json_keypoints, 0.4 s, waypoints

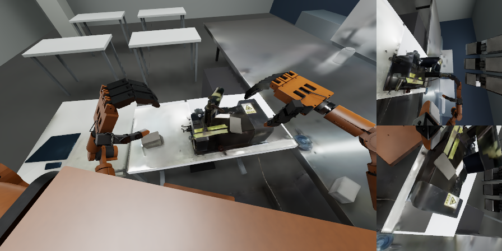R 526 -249 306, -10 1 -100, -98 15 10, 114, tips -129 -30 147, -226 -162 111, -203 -195 108, -175 -220 96. L 364 243 353, 36 -61 -71, 89 0 46, 87, tips -134 49 137, -179 147 125, -154 176 125, -127 200 113. Base. Head 11 51. Camera 84 11 739, 59 13 -80, 19 -98 -2
{"right": {"points": [538.3, -250.6, 425.5, 592.3, -259.5, 299.4, 460.6, -238.9, 312.8], "thumb": [-128.6, -29.8, 147.4], "index": [-226.0, -162.2, 111.5], "middle": [-203.2, -194.5, 108.3], "ring": [-175.3, -220.4, 95.8]}, "left": {"points": [320.1, 316.0, 437.6, 411.1, 243.2, 377.0, 316.2, 243.5, 328.1], "thumb": [-133.6, 48.7, 136.8], "index": [-179.1, 147.4, 125.2], "middle": [-153.8, 175.8, 124.6], "ring": [-126.8, 200.3, 113.0]}, "base": [0.0, 0.0, 0.000], "head": [0.200, 0.899]}

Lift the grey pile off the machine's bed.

{"right": {"points": [540.9, -206.4, 370.9, 582.5, -238.3, 243.9, 472.3, -163.8, 259.7], "thumb": [-128.9, -29.9, 147.3], "index": [-225.4, -161.8, 112.0], "middle": [-202.7, -194.2, 108.8], "ring": [-175.0, -220.1, 96.1]}, "left": {"points": [320.2, 316.2, 437.8, 411.1, 243.5, 377.2, 316.5, 243.8, 328.4], "thumb": [-133.5, 48.6, 136.9], "index": [-178.4, 146.9, 125.6], "middle": [-153.1, 175.2, 124.9], "ring": [-127.2, 200.8, 112.7]}, "base": [0.1, -0.1, 0.000]}
